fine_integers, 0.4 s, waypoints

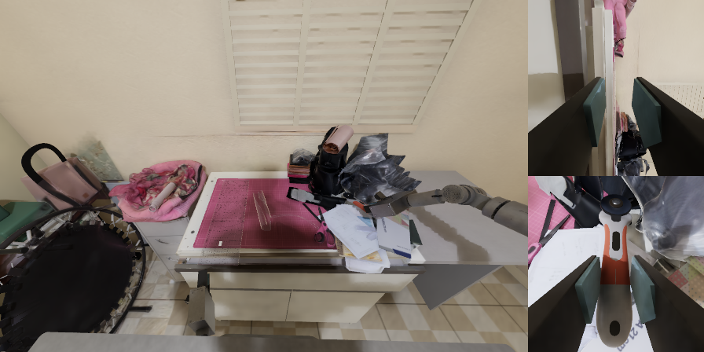R 601 -427 92, 55 30 -78, 48 -88 0, 28. L 353 225 6, 97 25 1, -1 0 100, 25. Base. Camera 71 0 659, 80 3 -60, 2 -100 -2
60127,-42731,9201,-27337,-6915,-9541,2801,35345,22550,637,10697,13922,13960,2483,0,0,0

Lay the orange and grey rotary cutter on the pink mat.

58136,-33281,9748,-27926,-4974,-10246,0,35351,22551,614,10711,13908,13974,2472,0,0,-48
